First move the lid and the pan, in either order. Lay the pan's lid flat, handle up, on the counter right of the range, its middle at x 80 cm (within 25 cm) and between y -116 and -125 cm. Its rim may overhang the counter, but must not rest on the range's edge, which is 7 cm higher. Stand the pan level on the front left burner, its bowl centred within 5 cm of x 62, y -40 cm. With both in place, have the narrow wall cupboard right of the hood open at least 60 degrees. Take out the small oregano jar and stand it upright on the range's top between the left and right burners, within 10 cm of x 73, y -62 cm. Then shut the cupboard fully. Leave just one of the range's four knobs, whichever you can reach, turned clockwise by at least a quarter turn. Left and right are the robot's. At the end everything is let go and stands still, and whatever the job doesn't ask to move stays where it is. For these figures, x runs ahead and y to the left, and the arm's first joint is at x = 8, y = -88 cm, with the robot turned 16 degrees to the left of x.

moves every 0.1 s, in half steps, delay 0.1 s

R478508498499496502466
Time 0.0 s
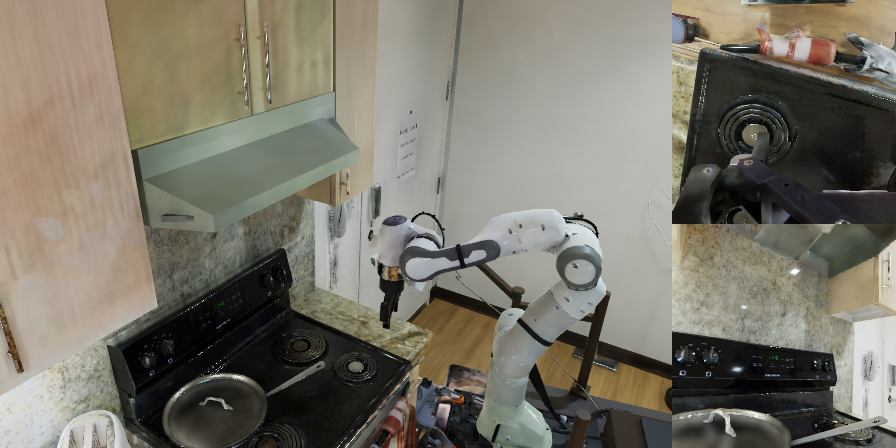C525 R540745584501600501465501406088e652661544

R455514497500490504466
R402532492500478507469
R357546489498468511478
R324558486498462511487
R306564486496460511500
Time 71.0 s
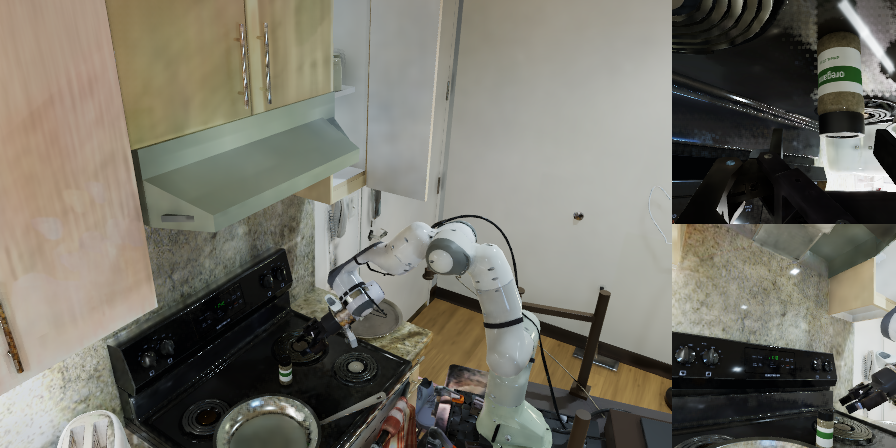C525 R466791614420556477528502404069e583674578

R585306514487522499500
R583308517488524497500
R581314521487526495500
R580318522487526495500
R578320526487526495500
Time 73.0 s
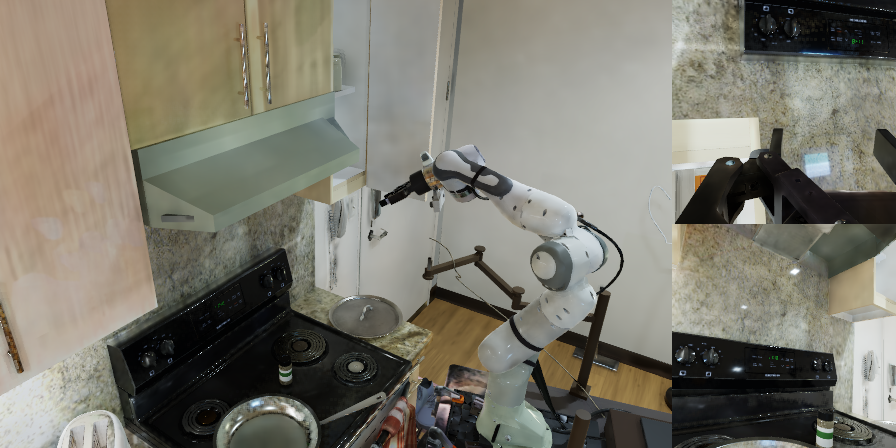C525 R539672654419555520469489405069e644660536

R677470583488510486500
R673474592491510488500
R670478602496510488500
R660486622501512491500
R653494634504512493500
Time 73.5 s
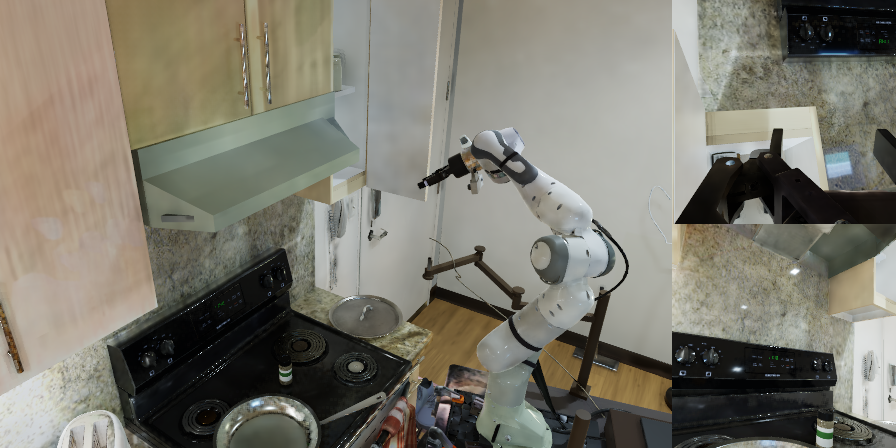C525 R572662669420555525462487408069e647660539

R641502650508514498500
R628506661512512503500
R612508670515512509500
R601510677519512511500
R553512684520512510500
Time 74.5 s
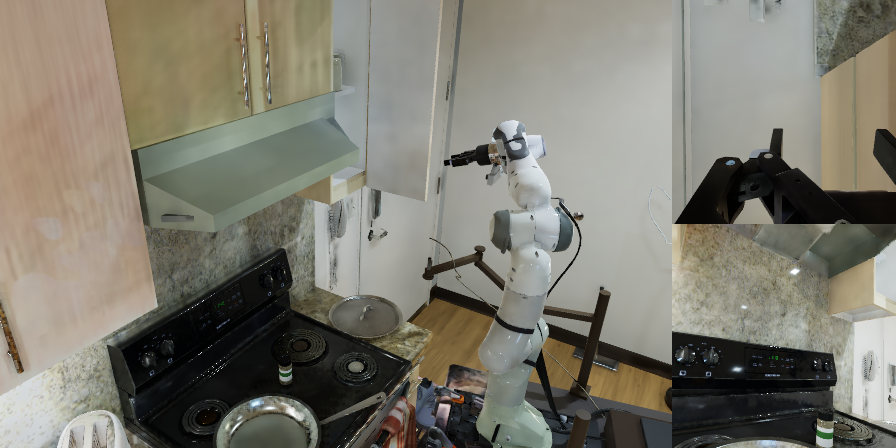C525 R598659722419532549447497415069e630659572

R387514586497500486500
R417512569495502490500
R453512547493502491500
R480510530494502494500
R495510520494502494500
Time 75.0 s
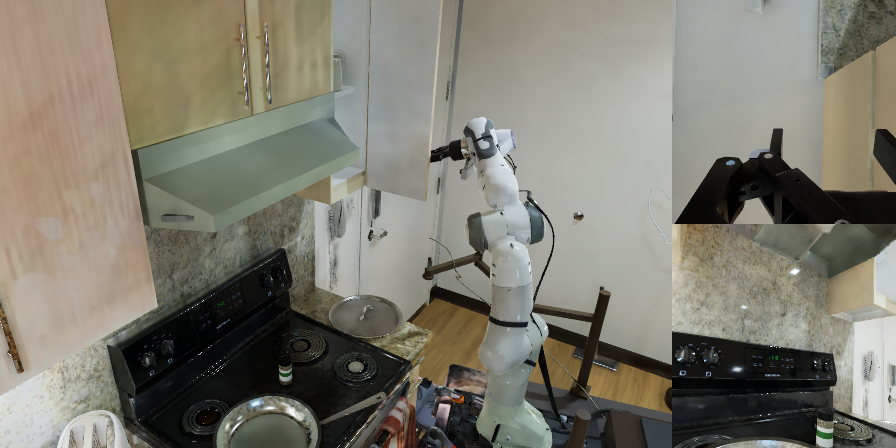C525 R580660734420534549448501414069e618664585

R499512513493502496500
R496514511493502496500
R494516510493500496500
R492516509493500496500
R494514506495500497500
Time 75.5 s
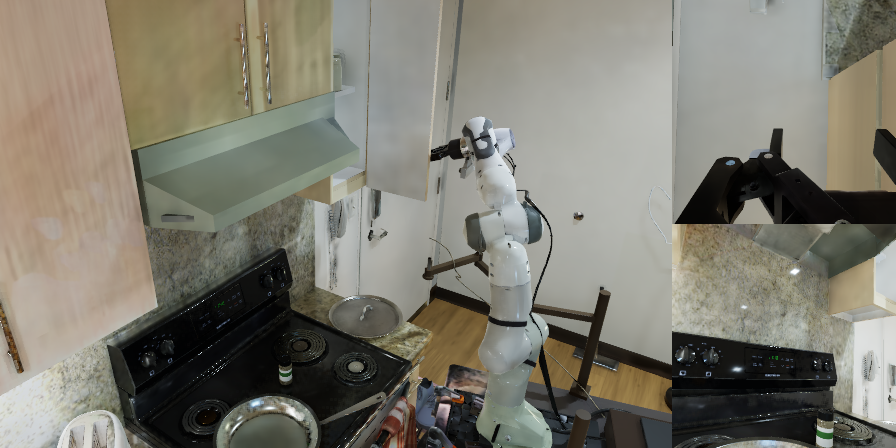C525 R580660735421535549447500415069e617665587

R496508502
R499504497
R501498494
R501498494
R501498494
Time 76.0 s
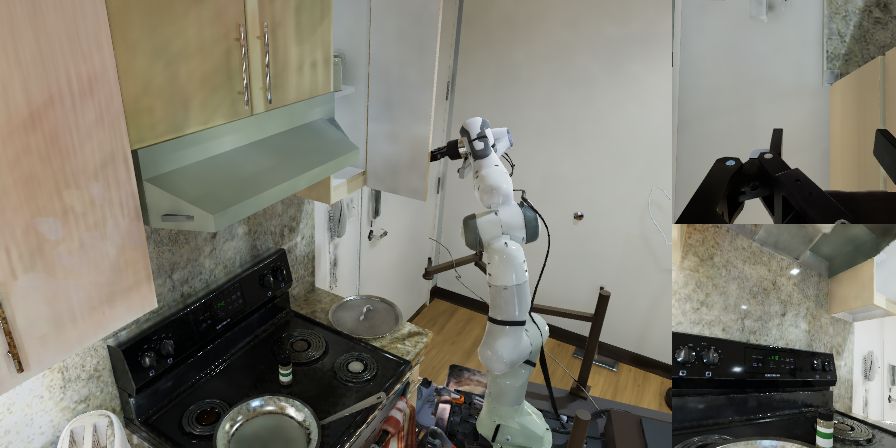C525 R579661736421537549447499415069e616666588

R500500496
R500500496
R500500496
R500500496
R500500496
R500500496
R500498496
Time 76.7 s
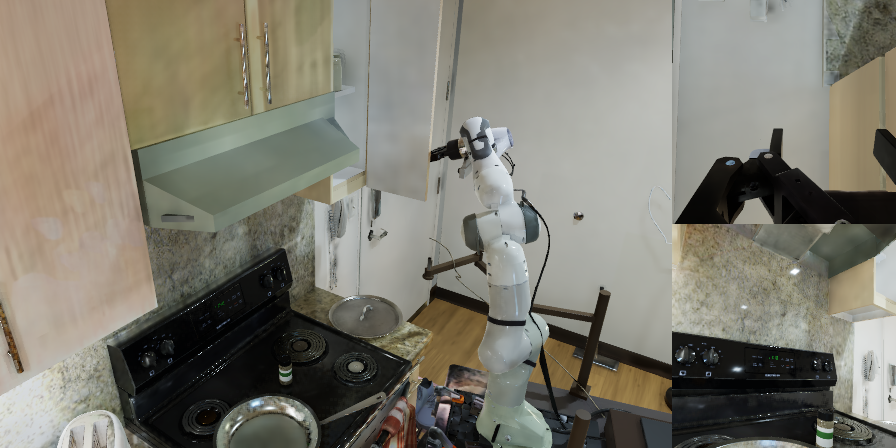C525 R579661736421537549447499415069e616665588

R500498496
hold
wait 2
R501504498
R501504498
hold
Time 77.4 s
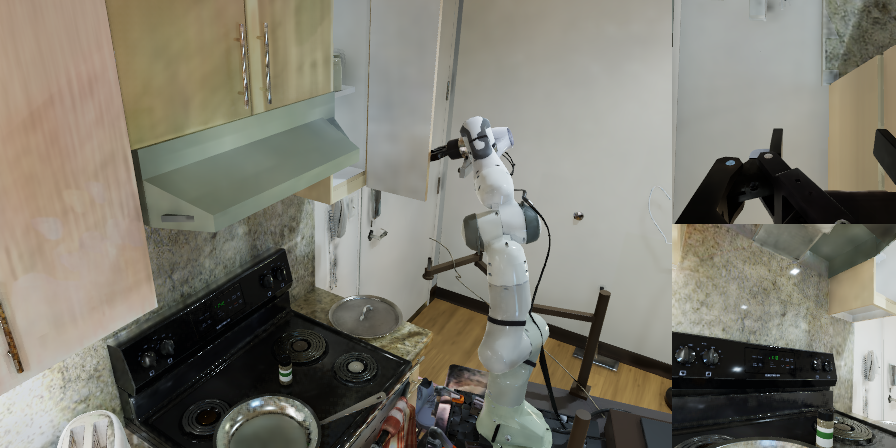C525 R579661736421537549447499415069e616665588

hold
hold
hold
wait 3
R491500488
R484500476
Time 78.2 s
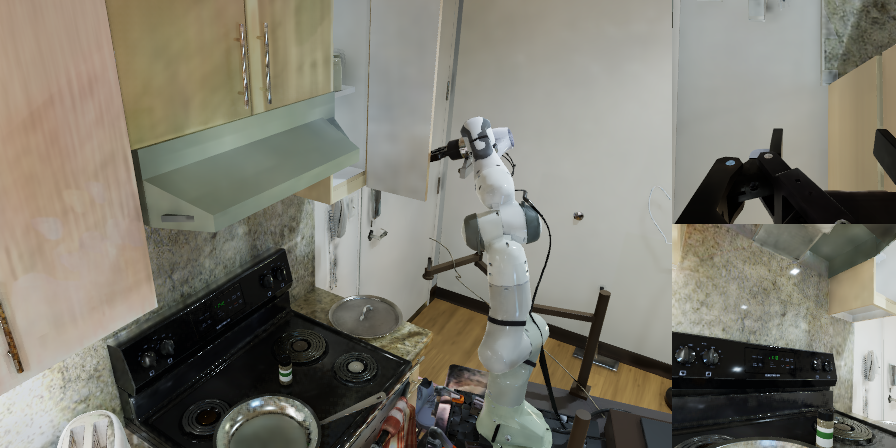C525 R579661735421537548447499415069e617665587

R464498443
R447496417
R425496392
R407494374
R391496374500498507500
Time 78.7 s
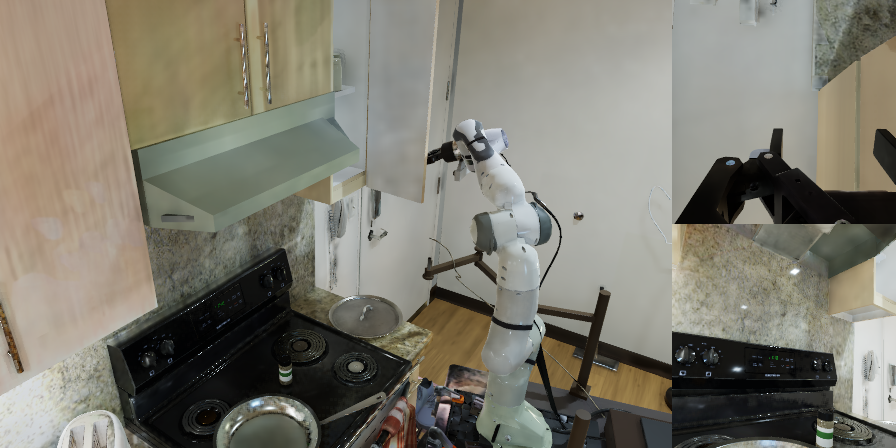C525 R571661726423539550446502416069e621661577

R385498380499498506500
R380502400499500506500
R379504418499502506500
R375506444497506505500
R374506462495508504500
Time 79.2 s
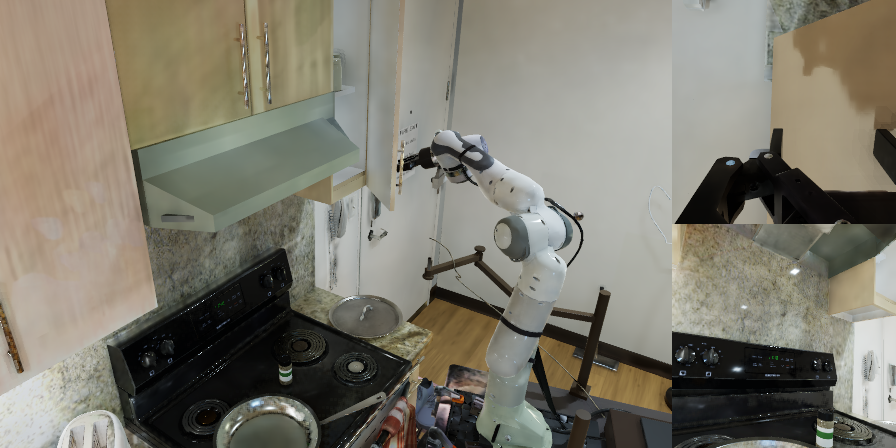C525 R547660707421537549448502415069e630657564

R383506486496508502500
R389506506496508502500
R406508525496510502500
R419506542497512501500
R432502550497512501500
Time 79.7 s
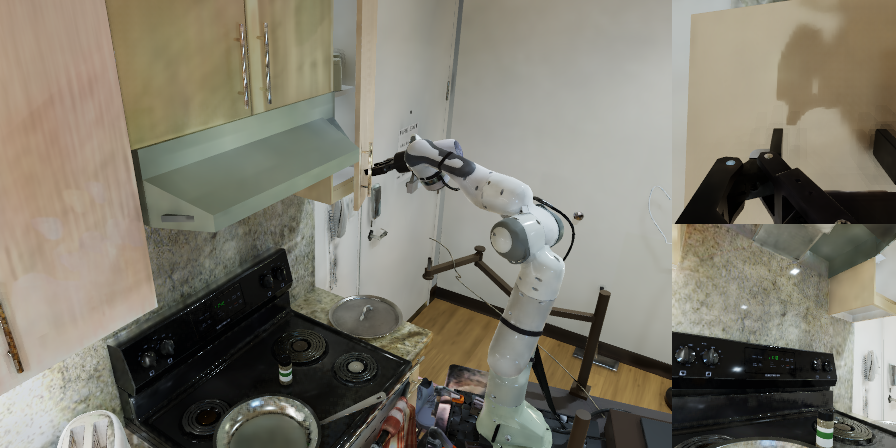C525 R526661700421537549447501415069e626657564

R442498554499512502500
R455496555499512502500
R463496555499512502500
R473496549499512502500
R481496547499512502500
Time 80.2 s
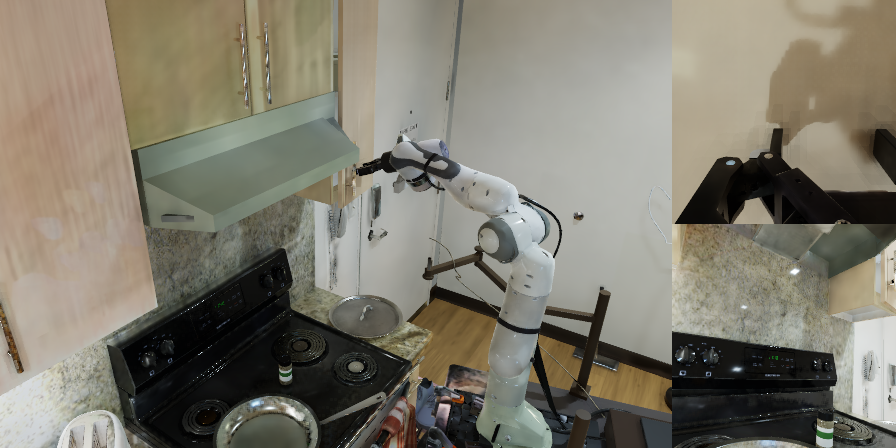C525 R516661702422537550446500416069e619658567

R489496542499510502500
R495496539499510502500
R496498537499508502500
R499498537499508502500
R499498537499508502500
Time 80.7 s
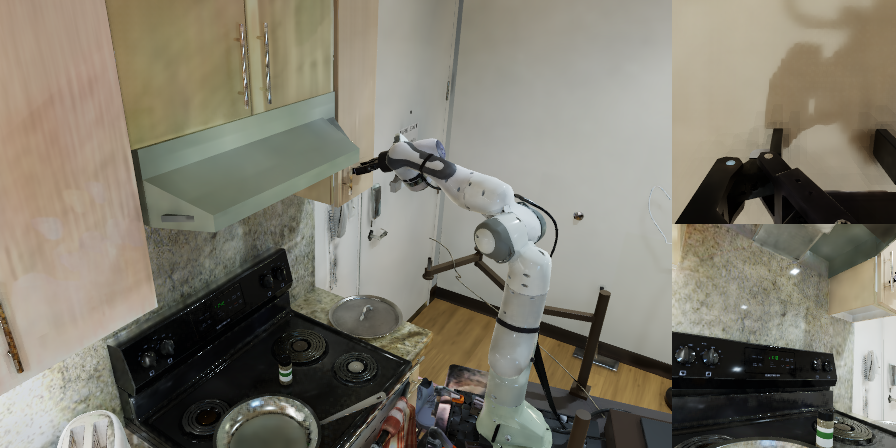C525 R514661703423537551445500417069e617659569

R500500535499508502500
R501502529500506500500
R501502517
R499502513
R497502510
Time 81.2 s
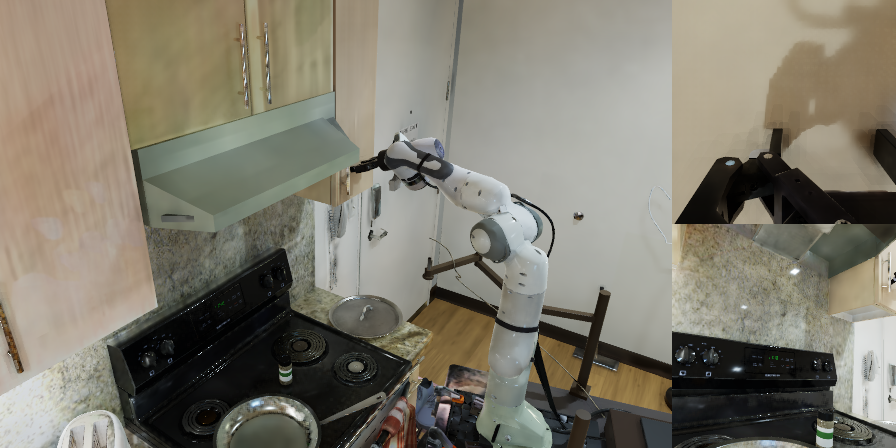C525 R515661706424537553443500418069e615659570

R497502510
R497502510
R509502501
R523502493
R555504470
R585506444
R581536404498492496500
R568566368496484495500
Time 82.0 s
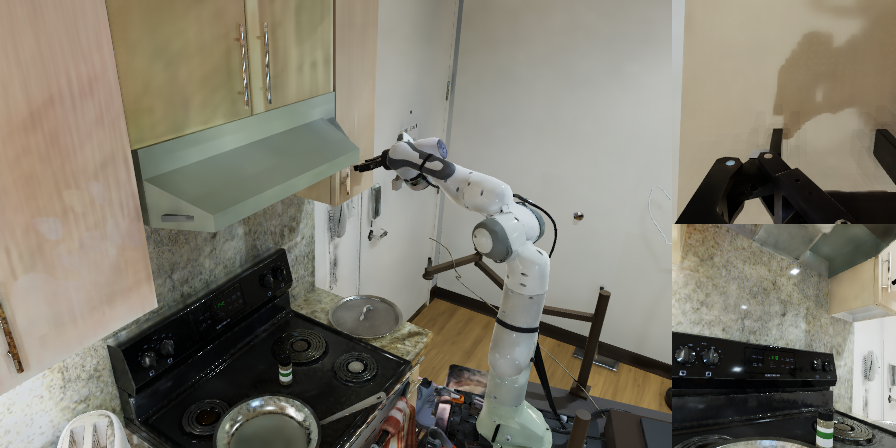C525 R520660707426537556440501420069e617659569

R513606349496474491500
R464634343498468487500
R428652347499464486500
R412658356501466487500
R407656372500470488500
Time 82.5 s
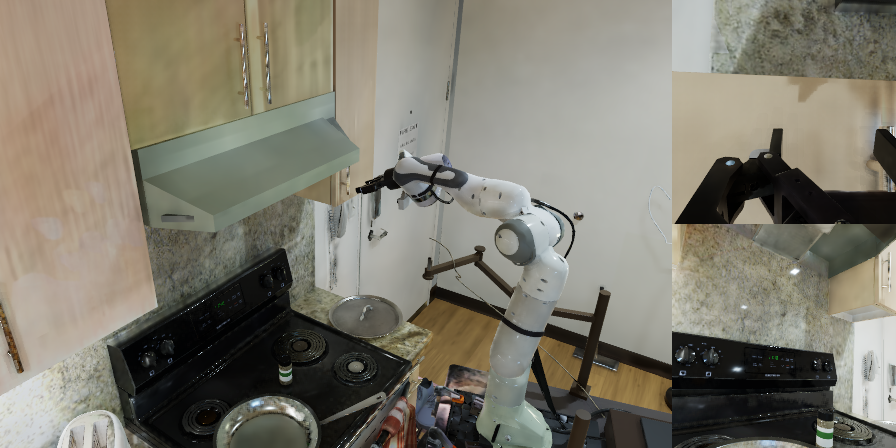C525 R517678689422543546450502413069e627657562

R404652384502474489500
R400648403501480491500
R393648417501486491500
R386648437499494490500
R381646450499500490500
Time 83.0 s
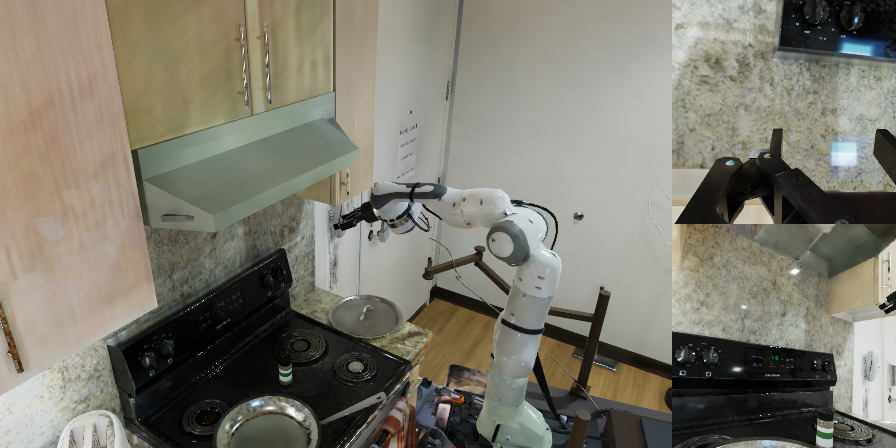C525 R496705673420549535460502408069e618658564

R373640466500506493500
R365632477500510493500
R359630490499514495500
R355628497499518495500
R354626503499520497500
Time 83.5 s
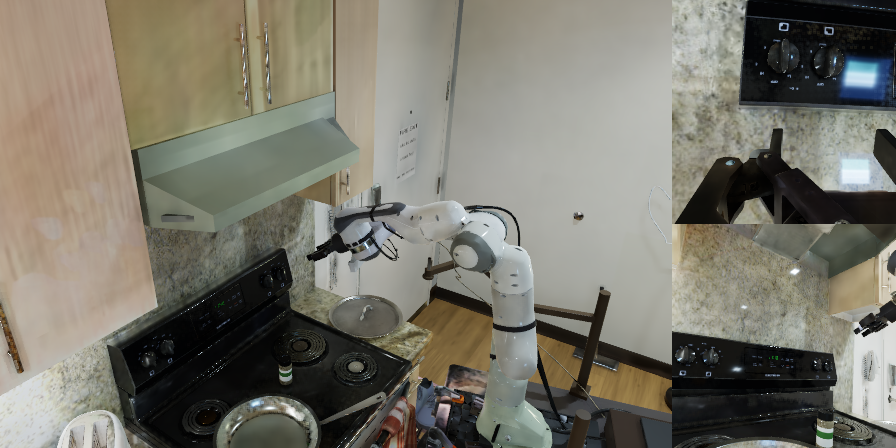C525 R473732667425554538455500411069e593665567

R354624506499522497500
R365610515498520499500
R376596524500516500500
R396572533502510501500
R415552540503506502500
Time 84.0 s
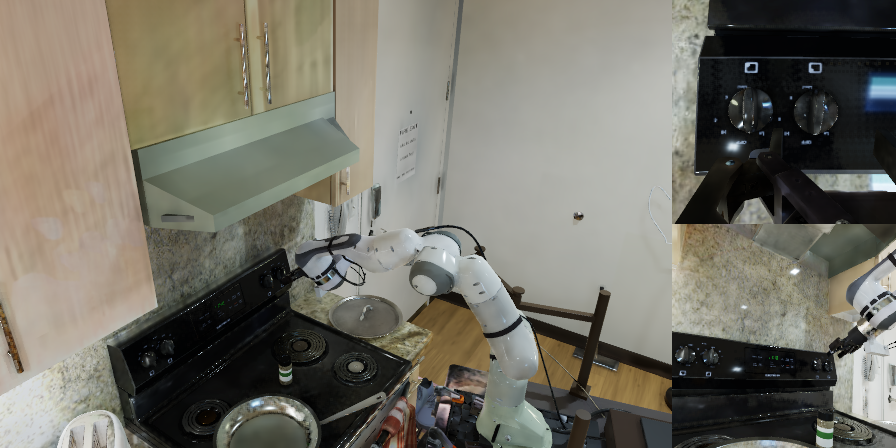C525 R449757667431558544445499416069e567684570

R433532541
R442522538
R451514531
R458512526
R470506519
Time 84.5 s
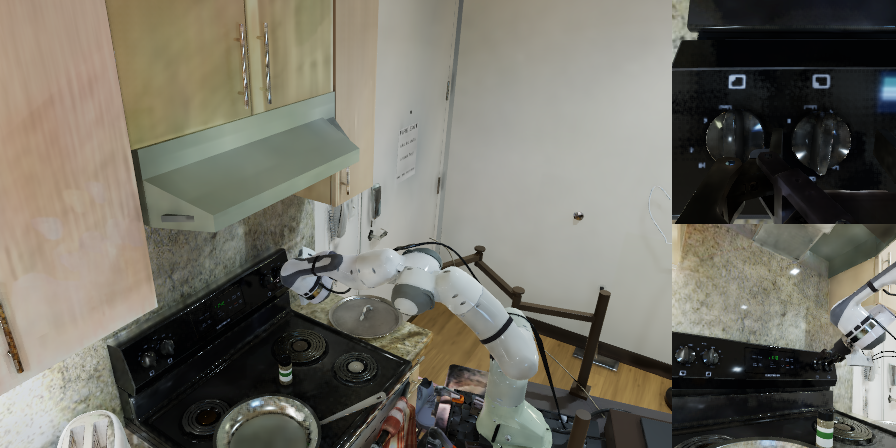C525 R438766674433556548442500418069e557700572

R477502514
R488496509
R492492505
R499490502
R502488501
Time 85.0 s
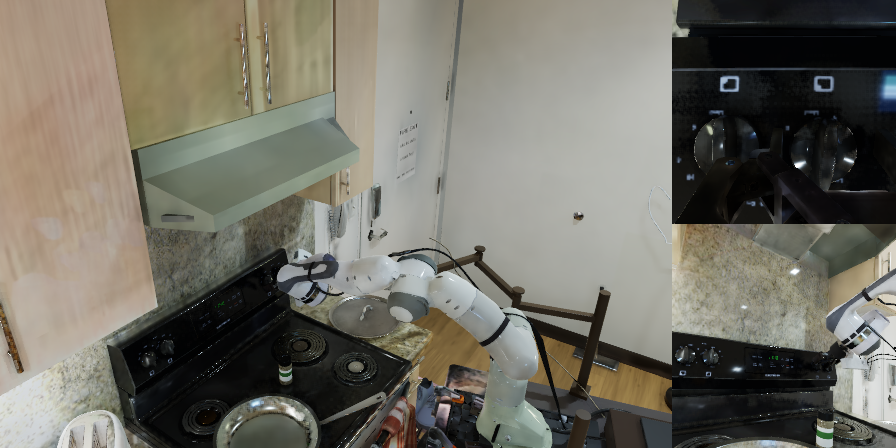C525 R434768676432555548442501418069e554706573

R503488499
R503490499
R503490499
R505492499
R505492496
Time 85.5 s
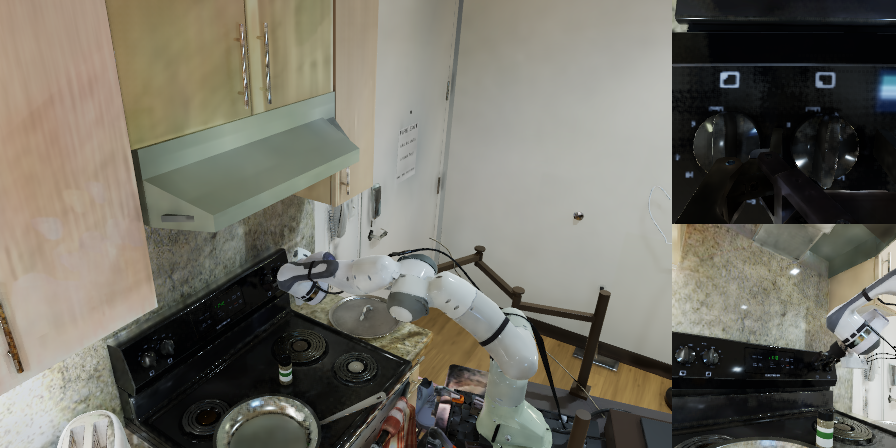C525 R434767677432556547443500418069e554706574

R504494493
R504496493
R506500494
R506504494
R508506495
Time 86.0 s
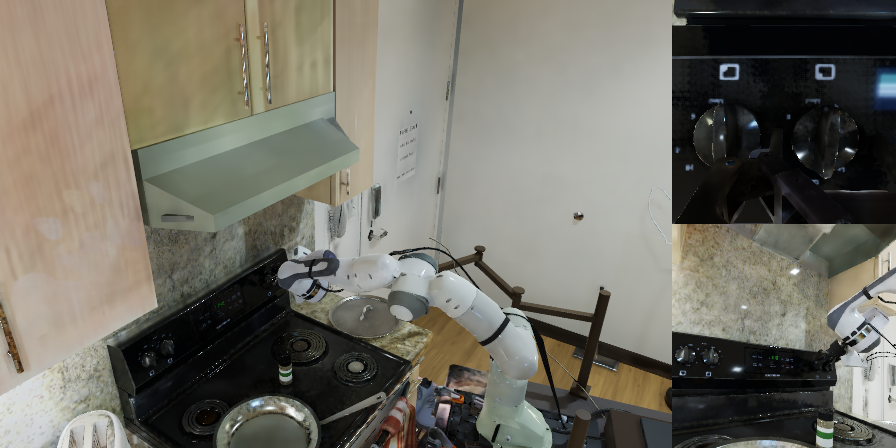C525 R434766677431556547444500417069e555705574

R506506494
R503502495
R501500494
hold
hold
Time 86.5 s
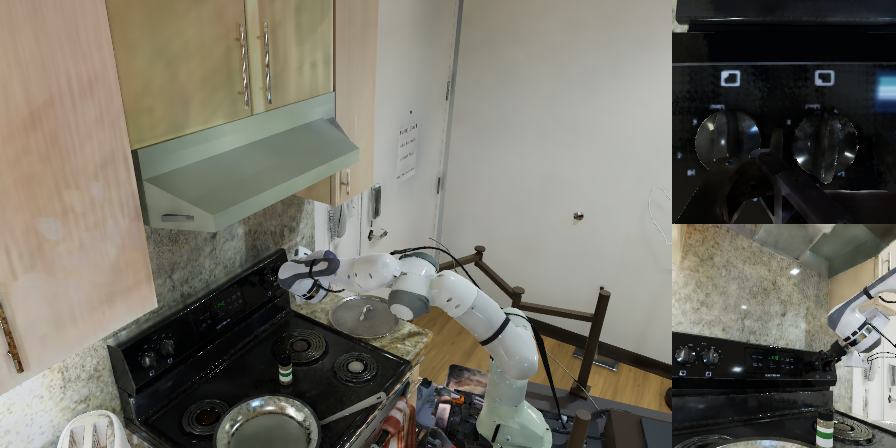C525 R434767676432556546444499417069e555704574

hold
hold
hold
R499500502500500500460
R501500503500500500460
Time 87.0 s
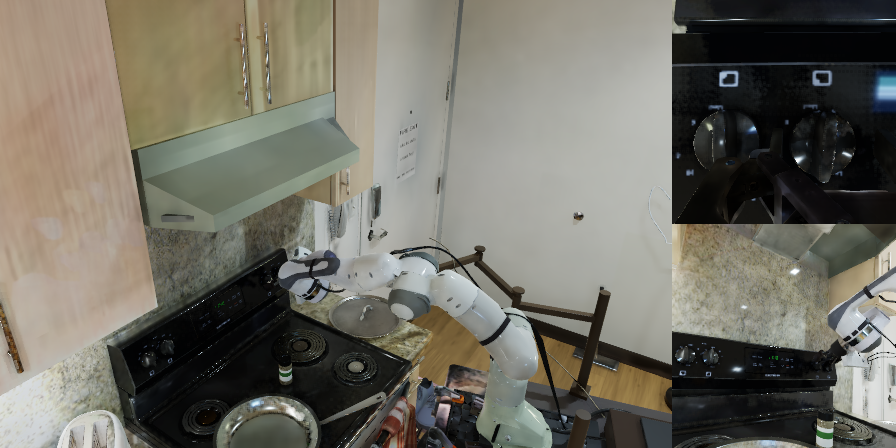C525 R434766676432557546444499417068e555704574

R501500503500500500460
R501500503500500500460
R501500503500500500460
R501500503500500500460
R501500503500500500469
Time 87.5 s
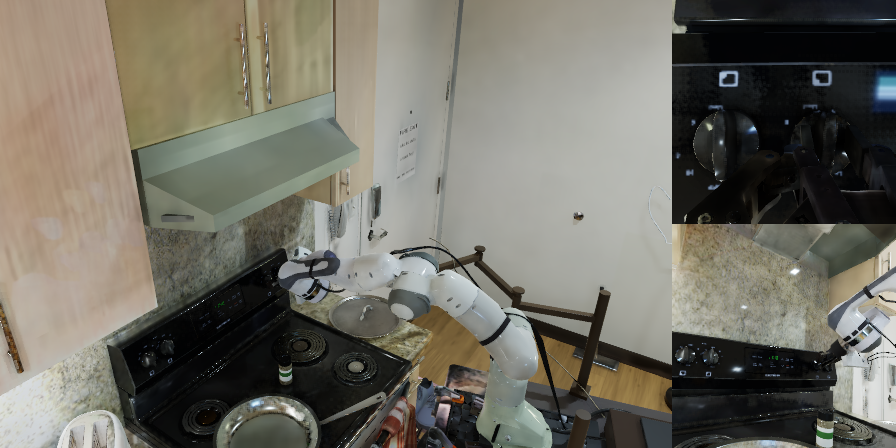C525 R434766676432557546444499417026e555704574

R501500503500500500478
R498500499502500501484
R498500499502500501484
R498500499502500501484
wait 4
R498500499495502504490
R498500499488504509490
R498500499468510523490
R498500499451516536490
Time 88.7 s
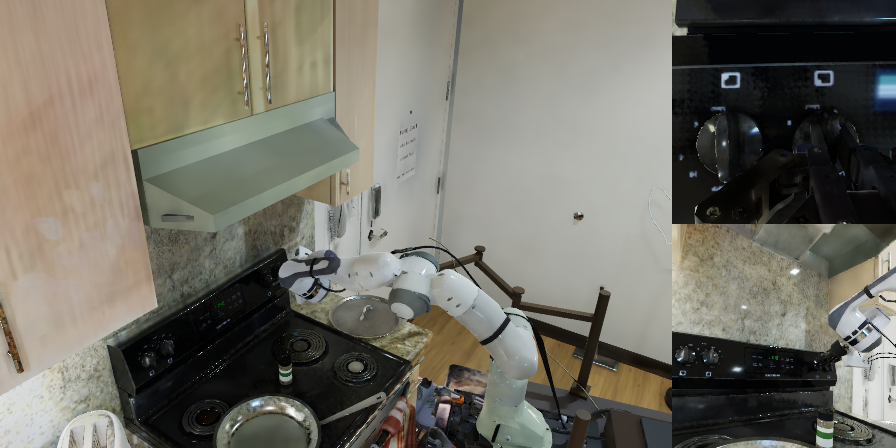C525 R435766676431556546443496418015e556703575

R498500499436518545485
R498500499425520551485
R498500499421520553485
R498500499420520555490
R498500499420520555490
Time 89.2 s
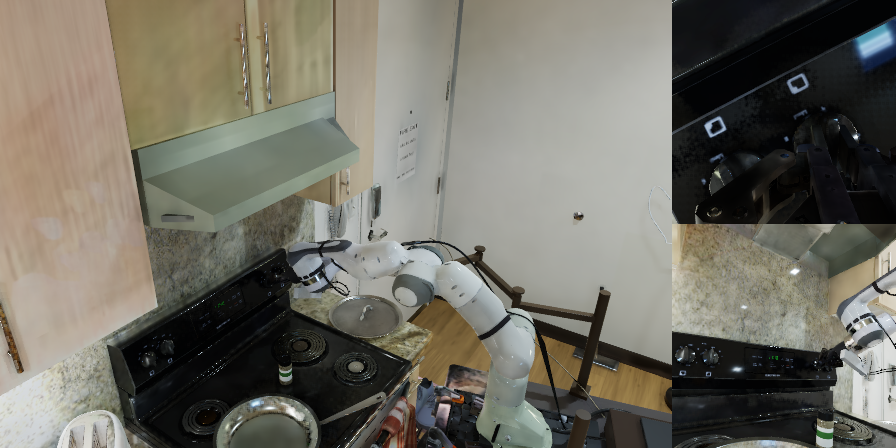C525 R435766676421551534441450437014e560700582

R500500500420520555490
R500500500420520555490
R500502500419522557490
R500502500418522556490
R502502501418522556490
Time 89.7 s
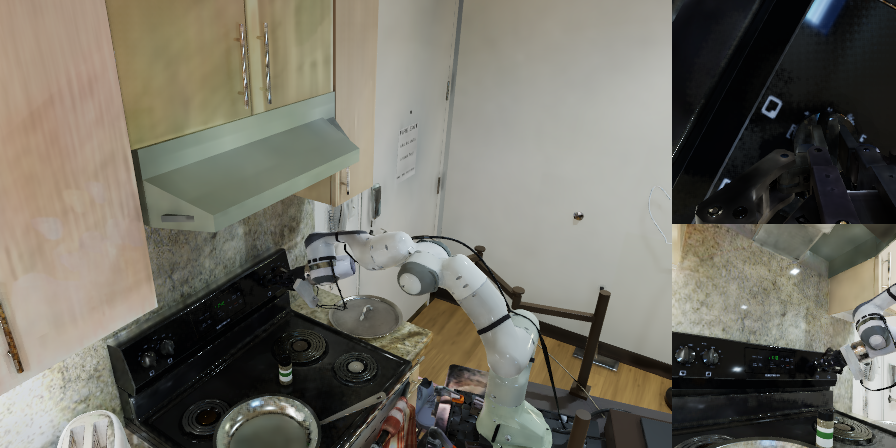C525 R434766676410536525459412477014e565699590

R502502501415522556490
R502502501415522556490
R502502501421520553490
R502502501429518548490
R502504501444512539490
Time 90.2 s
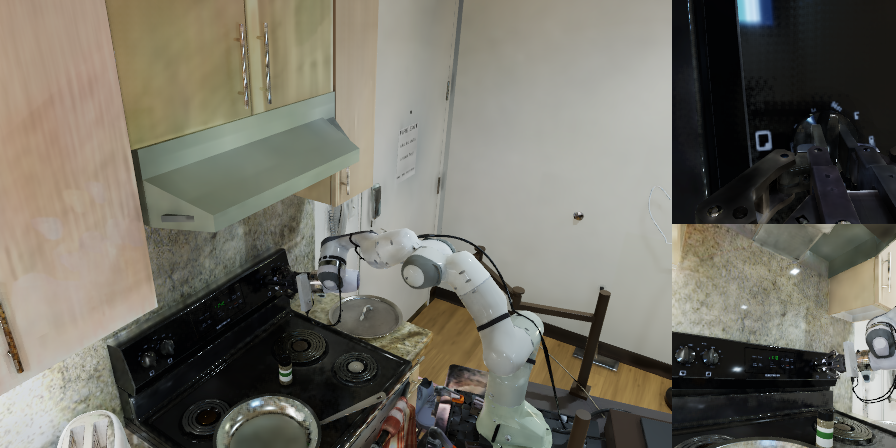C525 R434766676405517526490404524014e569698596

R502504501456508530490
R502504501470504519490
R502504501478502513490
R502504501485502510490
R502504501486502508490
